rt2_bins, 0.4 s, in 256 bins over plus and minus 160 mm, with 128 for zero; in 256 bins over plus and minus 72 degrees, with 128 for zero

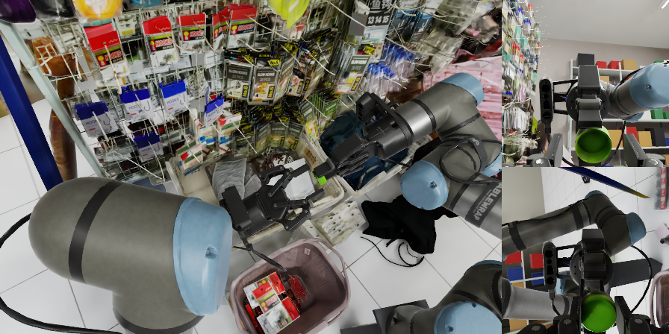R 327 -116 749, -22 87 -45, 11 -44 -89, 32. L 319 -96 741, 21 -86 45, -97 -24 0, 56. Camera 65 124 1239, 51 -17 -84, -17 -98 9

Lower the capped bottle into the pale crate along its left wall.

0 142 114 138 107 132 131 255 139 166 80 141 162 132 92
